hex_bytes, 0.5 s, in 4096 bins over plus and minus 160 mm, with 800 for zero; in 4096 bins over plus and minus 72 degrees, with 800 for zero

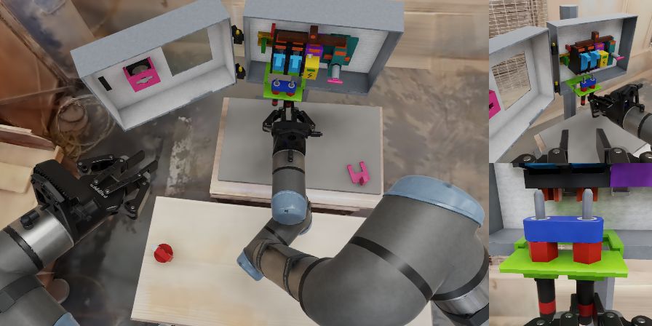R 90 797 462, 6 21 98, 100 0 -6, 16. L -191 555 211, 56 42 72, 79 0 -61, 29. Camera 1769, -3 94 35, 100 3 0

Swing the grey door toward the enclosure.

806809844800800800FFF800800800800800800A97
